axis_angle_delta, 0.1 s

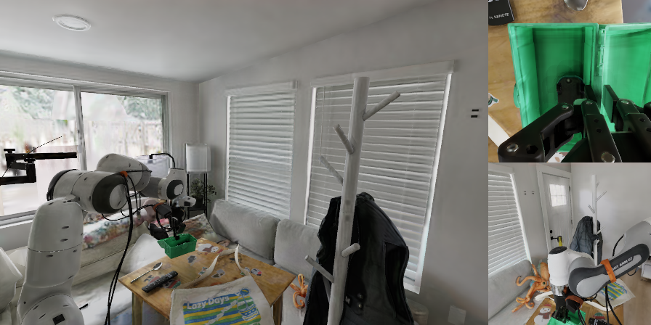R 525 287 116, -1 3 -100, 4 100 3, 15. Camera -54 -728 668, 71 69 -15, 70 -71 3

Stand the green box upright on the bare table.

position: 1.2 3.0 -1.6; rotation: -0.14 -0.08 0.99 9.5; gripper: 0.0
